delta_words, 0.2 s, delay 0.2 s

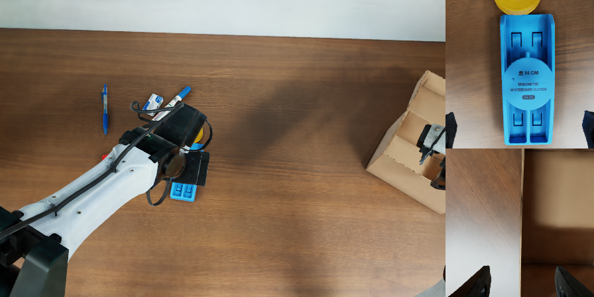R 448 673 243, -11 99 9, 55 -1 83, 48. L -78 734 280, 5 95 30, 99 0 -15, 89. Camera 811, 2 91 40, 100 -2 0

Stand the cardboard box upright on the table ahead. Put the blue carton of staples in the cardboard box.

R left 3 down 6 away 2 tipaway 0 close 7 L right 3 down 4 away 6 ccw 1 close 1
